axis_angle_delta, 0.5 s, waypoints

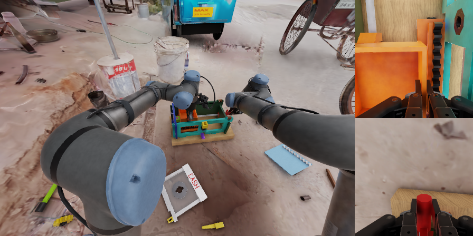R 744 -331 90, 14 19 -97, -97 -17 -17, 20. L 615 -23 145, -1 0 -100, -99 -17 1, 7. Camera 94 4 750, 66 6 -75, 6 -100 -3

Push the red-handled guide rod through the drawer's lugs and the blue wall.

right position: -0.2 1.0 0.0; rotation: 0.50 -0.70 0.51 0.2; gripper: 0.0
left position: 0.0 0.0 0.1; rotation: 0.54 -0.79 -0.29 0.2; gripper: 0.0
